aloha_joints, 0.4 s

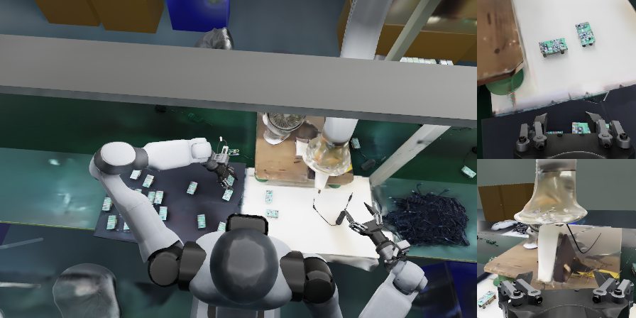R joints -109 66 97 117 42 -23 -67, 297 -437 217, 89 39 -25, 39 -92 -4, 90. L joints 128 51 -71 -100 -60 7 39, 411 55 61, -12 -49 -86, -97 22 1, 57. Camera -84 15 1270, 46 2 -89, 8 -100 2
[2.226, 0.897, -1.235, -1.750, -1.041, 0.128, 0.688, 0.63, -1.908, 1.154, 1.696, 2.041, 0.739, -0.409, -1.169, 1.00]

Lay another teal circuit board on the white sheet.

[2.264, 0.851, -1.221, -1.521, -0.940, -0.061, 0.892, 0.80, -1.908, 1.154, 1.696, 2.041, 0.739, -0.409, -1.169, 1.00]
